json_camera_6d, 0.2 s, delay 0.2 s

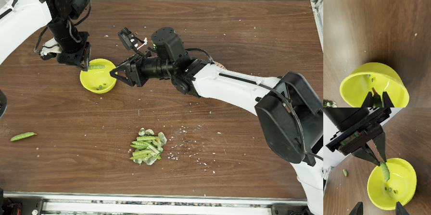R -123 -104 703, -92 0 40, 33 -53 78, 36. L -228 -123 740, 9 47 88, 9 -88 46, 10. Camera 726, -1 -36 -93
{"right": {"position": [-0.123, -0.104, 0.703], "rotation": [-0.213, -0.849, -0.484, 0.334, -0.528, 0.780], "gripper": 0.036}, "left": {"position": [-0.228, -0.123, 0.740], "rotation": [-0.992, -0.034, 0.122, 0.087, -0.883, 0.462], "gripper": 0.010}}

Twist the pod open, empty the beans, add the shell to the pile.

{"right": {"position": [-0.123, -0.108, 0.704], "rotation": [-0.198, -0.853, -0.482, 0.355, -0.521, 0.776], "gripper": 0.036}, "left": {"position": [-0.225, -0.117, 0.736], "rotation": [-0.991, 0.005, 0.135, 0.063, -0.867, 0.495], "gripper": 0.006}}
